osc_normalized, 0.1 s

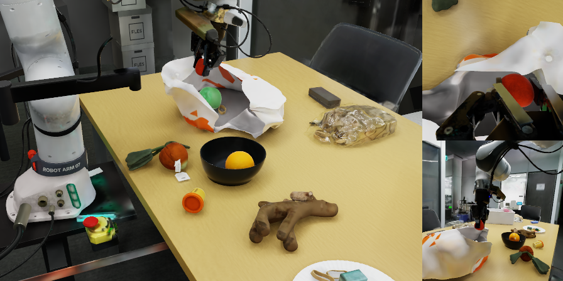R 438 159 187, -18 23 -96, -26 93 27, 42. Camera -56 -1102 695, 34 81 -49, 92 -38 0

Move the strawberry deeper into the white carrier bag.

[0.028, -0.041, -0.108, 0.010, 0.019, -0.006, 0.95]
